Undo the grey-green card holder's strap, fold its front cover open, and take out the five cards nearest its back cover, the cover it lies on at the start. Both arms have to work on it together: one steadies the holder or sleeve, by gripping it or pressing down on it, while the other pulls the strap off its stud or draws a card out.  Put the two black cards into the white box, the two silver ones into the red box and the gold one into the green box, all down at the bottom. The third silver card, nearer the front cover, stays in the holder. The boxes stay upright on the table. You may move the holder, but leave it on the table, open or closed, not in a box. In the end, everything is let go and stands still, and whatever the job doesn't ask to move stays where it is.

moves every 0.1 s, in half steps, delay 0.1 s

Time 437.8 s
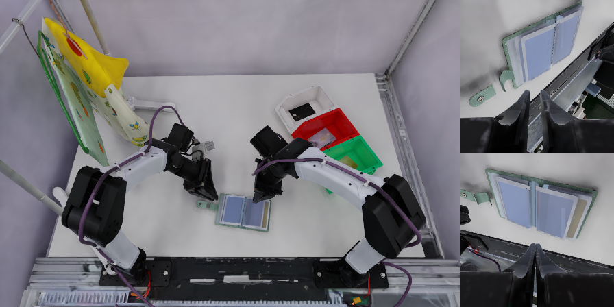C561 R510725331467594503593533487000 L482728335568572487571431488012

R470526499
R475522502
R477524499
R480524496
R482522497
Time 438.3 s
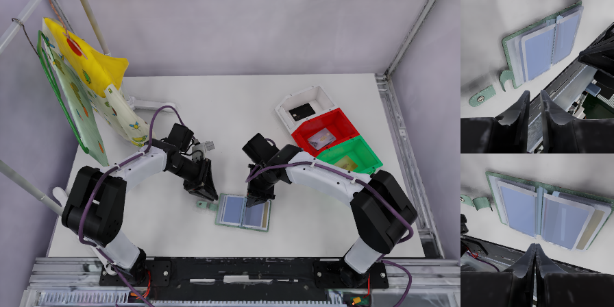C561 R505731330466594503593534487000 L482728335568572487571431488012

R483518499
R484518497
R484518497
R488516495
R491510497
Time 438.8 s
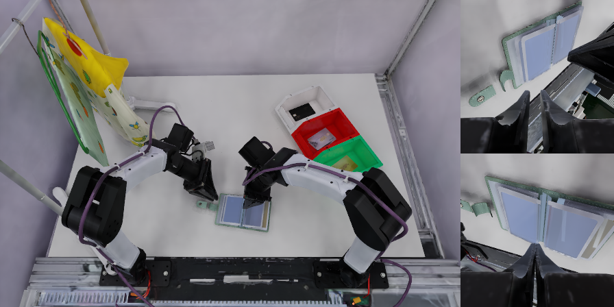C561 R503734330466594503593534487000 L482728335568572487571431488012

R493506498
R495504497
R494504496
R496504495
R496504495
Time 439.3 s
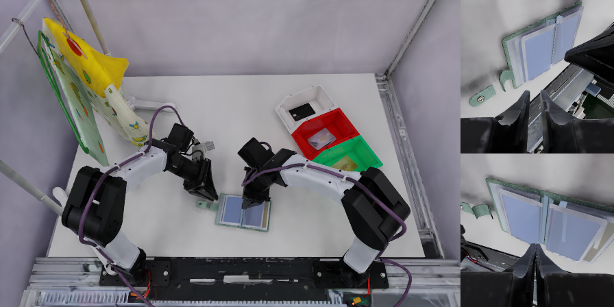C561 R502734330466594504593535487000 L482728335568572487571431488012

R499504498
hold
hold
hold
hold
R498508501 L506508498501500502514
